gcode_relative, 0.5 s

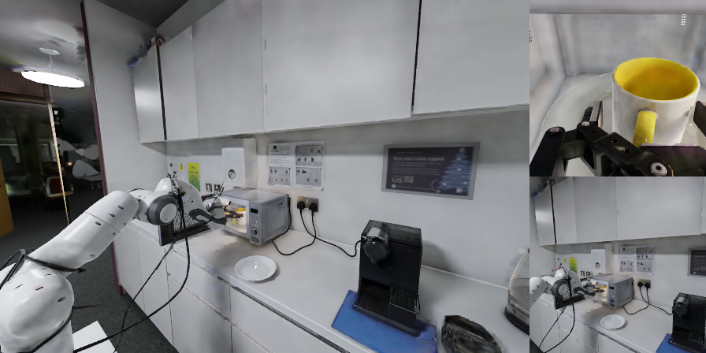R 907 199 118, 96 -5 -26, -5 -100 1, 88. Camera -7 -703 540, 80 59 -13, 59 -81 -2

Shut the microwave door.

G91 G1 X-65.0 Y4.8 Z5.6 A0.1 B0.0 C0.2 S87.6
